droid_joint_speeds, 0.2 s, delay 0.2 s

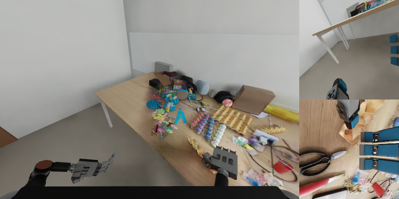R joints 101 -85 12 88 -70 -115 -101, 369 -403 58, -15 -20 -97, -33 93 -14, 14, tips -99 -68 134, -90 -97 126, -61 -107 116, -35 -122 113. L joints -80 -76 -121 74 -68 -101 8, 457 432 -93, 88 28 -37, 28 -96 -5, 144, tips -104 36 147, -157 205 127, -127 221 126, -95 235 127. Torso joints 505. Base. Camera 123 1 729, 81 0 -58, 0 -100 0

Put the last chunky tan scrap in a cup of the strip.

[0.00, 0.00, 0.00, 0.00, 0.00, 0.00, 0.00, 0.91, 0.000, 0.000, 0.000, 0.000, 0.000, 0.000, 0.000, 0.000, 0.000, 0.000, 0.000, 0.000, 0.00, 0.00, 0.00, 0.00, 0.00, 0.00, 0.00, 0.00, 0.000, 0.000, 0.000, 0.000, 0.000, 0.000, 0.000, 0.000, 0.000, 0.000, 0.000, 0.000, 0.000, 0.000, 0.000, 0.00]
